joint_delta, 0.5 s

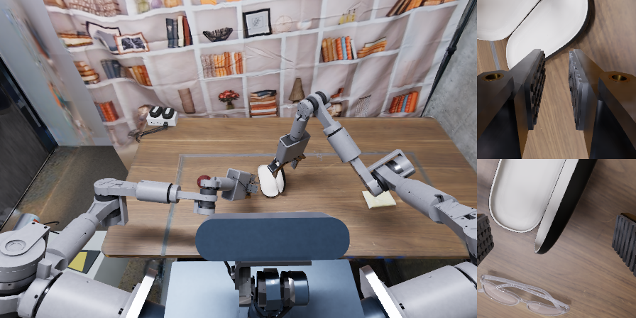R joints -35 87 78 -80 32 115 11, 533 -141 116, 13 5 -99, 48 -88 2, 77. L joints 23 88 -19 -94 -26 69 10, 495 -30 77, 53 -43 -73, -70 27 -66, 17. Camera -147 36 917, 68 -1 -73, -1 -100 0

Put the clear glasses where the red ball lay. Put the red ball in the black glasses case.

R472467388273595575343496 L633354275361364530376554
